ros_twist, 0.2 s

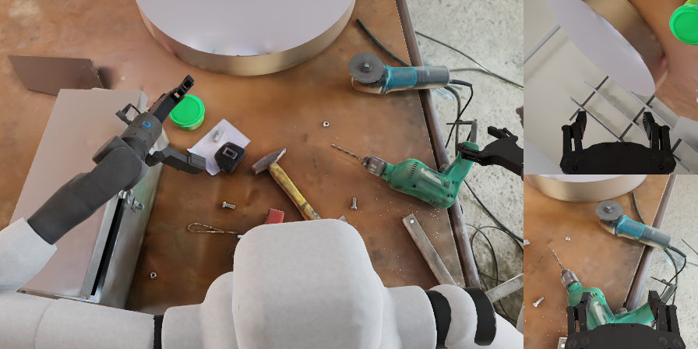R 359 -431 253, 74 31 -59, 40 -92 2, 72. L 514 192 293, 83 -30 -46, -8 76 -64, 72. Camera -38 47 1151, 37 -2 -93, -9 -100 -1

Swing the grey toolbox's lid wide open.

right_twist: {linear: {x: 0.000, y: 0.000, z: 0.000}, angular: {x: 0.00, y: 0.00, z: 0.00}}
right_gripper: {position: 0.072}
left_twist: {linear: {x: -0.002, y: 0.029, z: -0.017}, angular: {x: 0.29, y: -0.05, z: -0.07}}
left_gripper: {position: 0.072}
